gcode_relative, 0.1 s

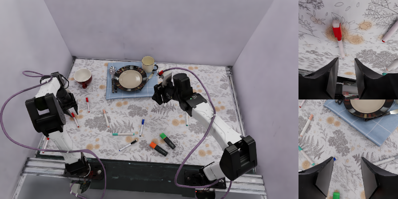R 351 -37 218, 53 68 -50, 74 -66 -11, 48. L 292 428 55, -7 -4 -100, 56 -83 -1, 29. Camera -132 -20 943, 53 2 -85, 7 -100 1

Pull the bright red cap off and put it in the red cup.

T1 G91 G1 X0.0 Y0.0 Z0.0 A0.0 B0.0 C0.0 S48.9
T2 G91 G1 X-0.6 Y1.5 Z-3.6 A-0.1 B0.2 C0.1 S29.9
